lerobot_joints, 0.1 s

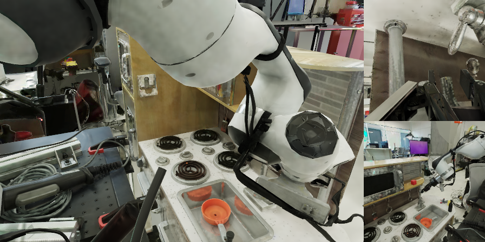R joints -44 74 40 -87 28 166 -96, 756 -78 127, 53 49 -69, -60 79 11, 39. Camera 295 -485 534, 31 85 -42, 94 -34 0
{"j1.pos": -44.3, "j2.pos": 73.5, "j3.pos": 40.2, "j4.pos": -86.9, "j5.pos": 28.1, "j6.pos": 165.9, "j7.pos": -96.0, "grip.pos": 44}

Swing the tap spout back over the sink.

{"j1.pos": -46.8, "j2.pos": 74.7, "j3.pos": 43.5, "j4.pos": -86.6, "j5.pos": 24.7, "j6.pos": 164.1, "j7.pos": -104.2, "grip.pos": 43}
